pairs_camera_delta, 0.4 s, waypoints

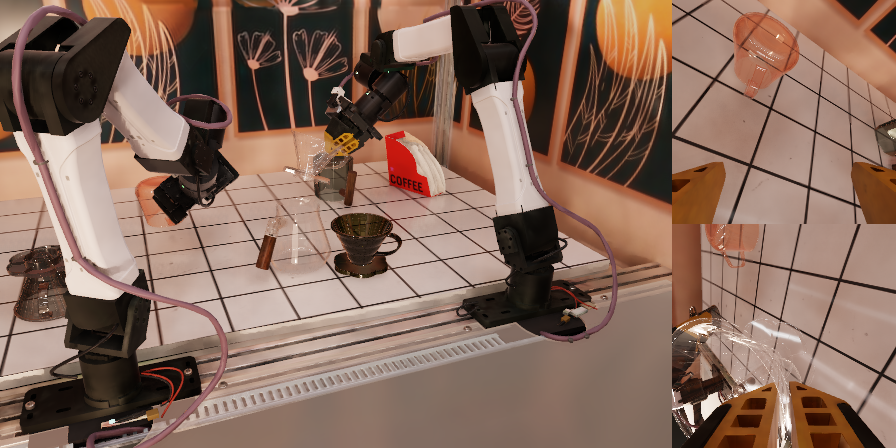R -9 -147 1125, -69 72 6, 56 47 68, 5. L -245 -57 1006, -25 15 96, 72 -63 28, 80. Camera 467, 1 -92 -39

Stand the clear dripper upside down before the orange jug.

R: position x=-127 y=-48 z=-1 rotation rx=-27.7 ry=+1.5 rz=+16.4 grip=-5 | L: position x=+29 y=-50 z=-35 rotation rx=+20.9 ry=+1.3 rz=-24.7 grip=+1
